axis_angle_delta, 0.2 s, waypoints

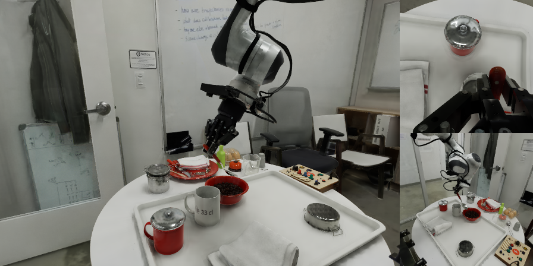R 632 180 242, 2 55 -83, 100 6 7, 17. Camera 127 475 446, 86 -45 -25, -47 -88 -1

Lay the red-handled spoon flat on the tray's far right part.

position: -0.8 -3.3 -2.5; rotation: -0.85 -0.19 0.50 8.5; gripper: 0.0
